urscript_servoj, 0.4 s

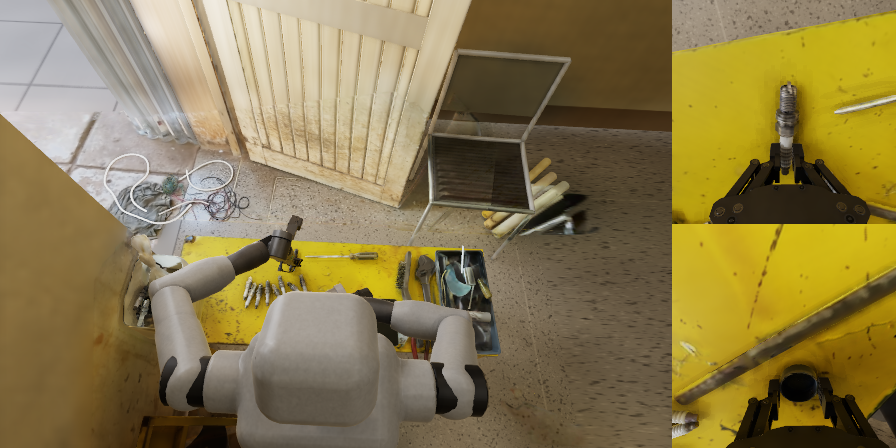R joints 34 18 -88 -94 138 -48 -73, 232 -12 19, 0 1 -100, -87 -49 -1, 35. L joints -49 30 84 -75 -111 41 47, 422 133 20, 15 -3 -99, -22 -98 0, 11. Camera -38 -11 1284, 44 -1 -90, 3 -100 2
servoj([0.5996, 0.3227, -1.5387, -1.6376, 2.4118, -0.8398, -1.2768]) # right
rq_move(132) # right
servoj([-0.8473, 0.5277, 1.4642, -1.3049, -1.9417, 0.7139, 0.8274]) # left
rq_move(216) # left

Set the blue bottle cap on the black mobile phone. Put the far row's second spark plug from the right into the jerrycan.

servoj([0.6372, 0.3376, -1.5290, -1.7226, 2.3716, -0.8810, -1.3880]) # right
rq_move(255) # right
servoj([-0.8672, 0.5929, 1.3883, -1.4534, -2.0909, 0.7302, 1.0197]) # left
rq_move(255) # left
